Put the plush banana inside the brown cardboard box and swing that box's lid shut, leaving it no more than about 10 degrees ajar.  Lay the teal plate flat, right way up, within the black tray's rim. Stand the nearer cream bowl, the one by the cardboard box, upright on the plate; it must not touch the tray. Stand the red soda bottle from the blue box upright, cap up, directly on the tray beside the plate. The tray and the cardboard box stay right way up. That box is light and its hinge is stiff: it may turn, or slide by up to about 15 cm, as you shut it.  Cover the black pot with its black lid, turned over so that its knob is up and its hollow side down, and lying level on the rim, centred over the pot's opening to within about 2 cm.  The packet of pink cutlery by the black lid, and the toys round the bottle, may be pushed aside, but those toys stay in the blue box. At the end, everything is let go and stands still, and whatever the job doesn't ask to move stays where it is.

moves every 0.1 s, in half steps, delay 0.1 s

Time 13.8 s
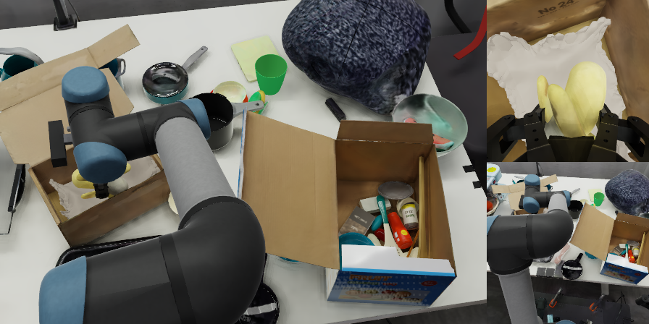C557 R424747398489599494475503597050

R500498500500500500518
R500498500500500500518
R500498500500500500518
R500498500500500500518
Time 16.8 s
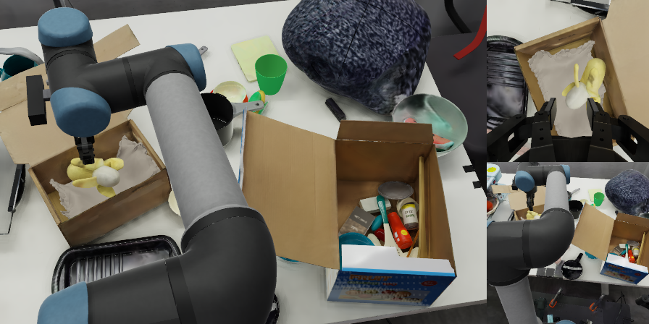C557 R424716398489599493475504597038

hold
R503504497503498500500
R509510489506490499500
R517518475511478499500
R530530457518464497500
R543540437525452494500
R557550417530440491500
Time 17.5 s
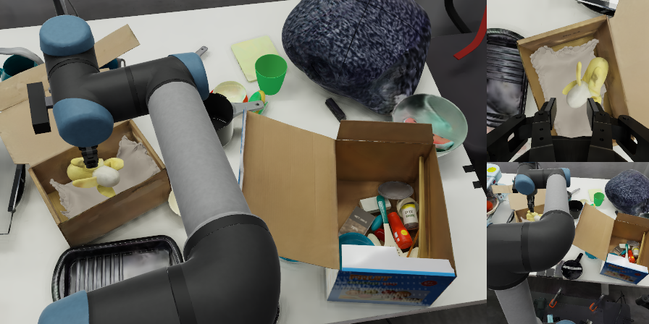C557 R427718395490599498465499594038

R567558398534430489500
R577566379537424486500
R585570363538418482500
R589574351539418477500
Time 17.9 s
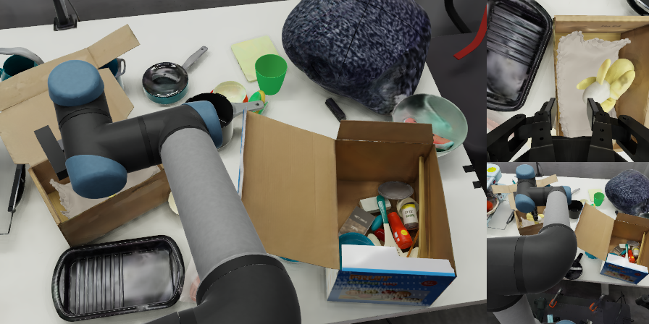C557 R435725383493599510440488579038

R591574342539418475500
R591572342535424472500
R588568347531430474500
R580560359527438476500
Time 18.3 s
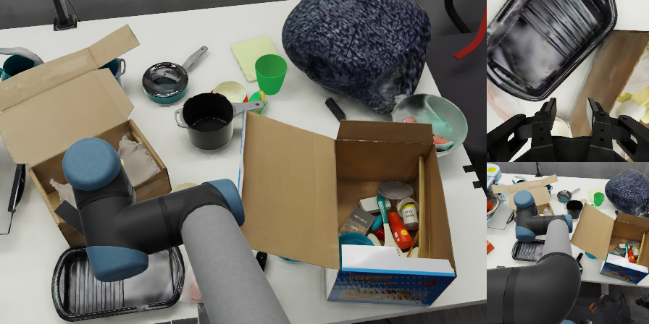C557 R446733365497597524416485553038

R567550379522450479500
R550538409517462483500
R533526440510476488500
R519518464506486492500
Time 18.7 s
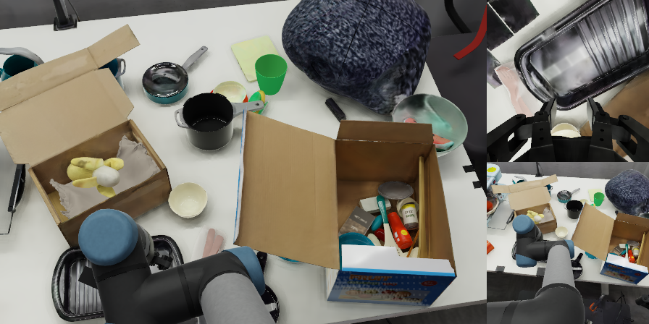C557 R453738352500594533407488534038

R509512479501492496500
R504508488
R502506491
R502506494
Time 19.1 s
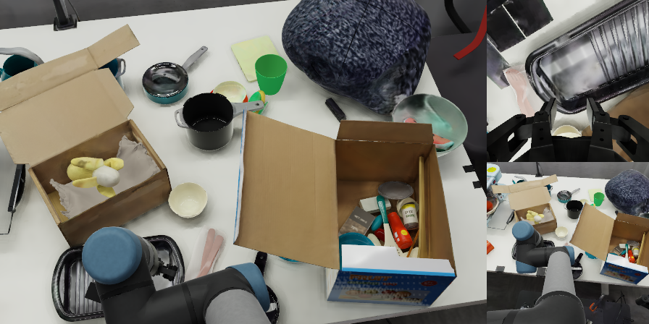C557 R454739350500594534406489531038

R501504496
R501504496
hold
hold
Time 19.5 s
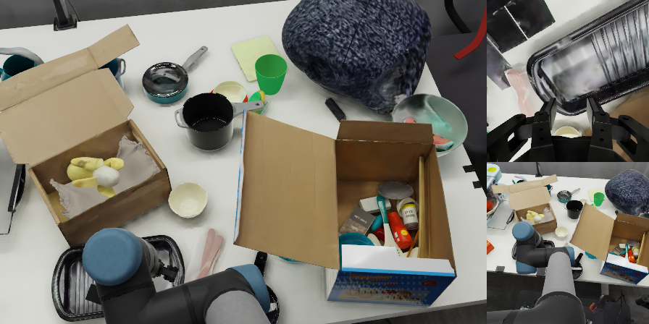C557 R454739350500594533405489530038

hold
R511502506503500500500
R541512515507500498500
R585522525513498497500
R636534532518496494500
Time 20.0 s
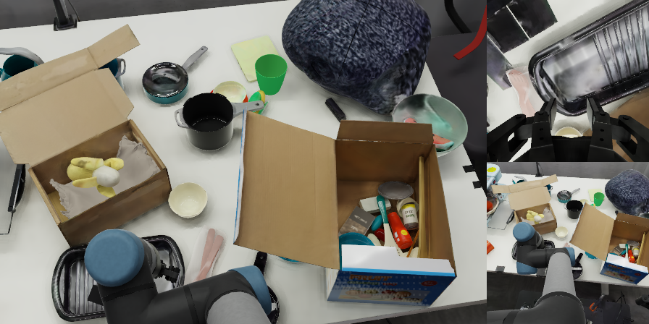C557 R457740350501594534405490530038

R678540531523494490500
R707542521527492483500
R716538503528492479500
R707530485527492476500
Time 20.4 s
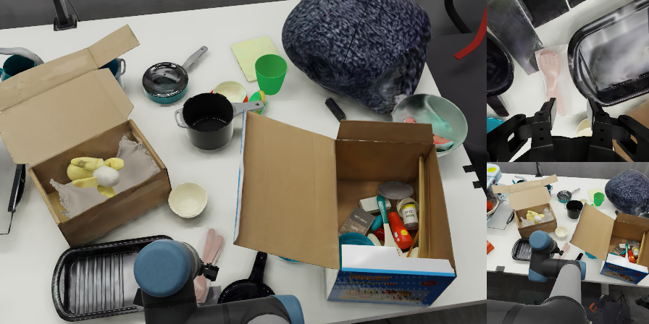C557 R478746354504590543404491526038

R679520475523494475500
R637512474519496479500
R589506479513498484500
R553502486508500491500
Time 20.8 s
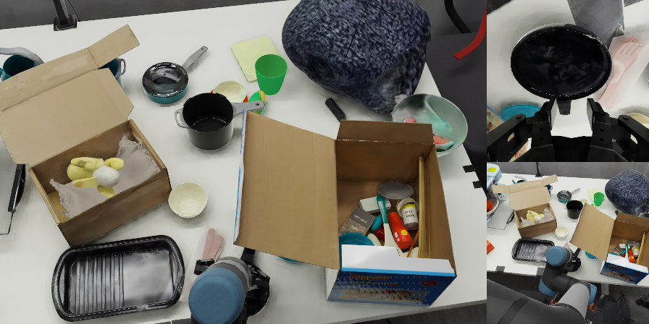C557 R499748351511585551403498523038

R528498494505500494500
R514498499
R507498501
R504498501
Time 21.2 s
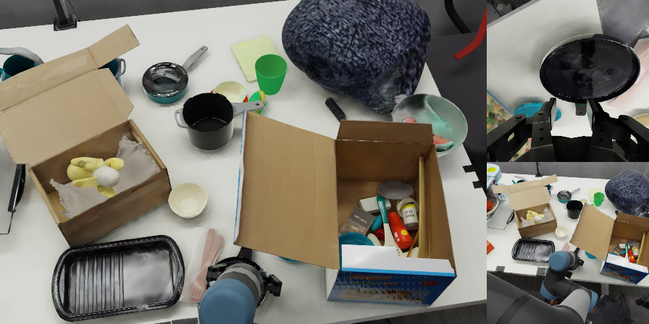C557 R502748350513584553403500523038

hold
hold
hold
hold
